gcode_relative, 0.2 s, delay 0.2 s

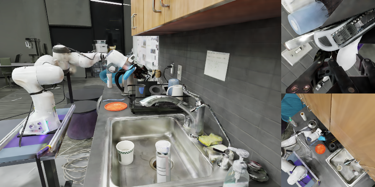R 694 179 301, 83 -5 -55, -41 62 -67, 39. Camera 374 -1026 556, 20 93 -30, 98 -21 -1

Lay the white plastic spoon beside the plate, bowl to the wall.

G91 G1 X0.8 Y10.4 Z36.6 A0.5 B1.4 C-0.4 S0.0
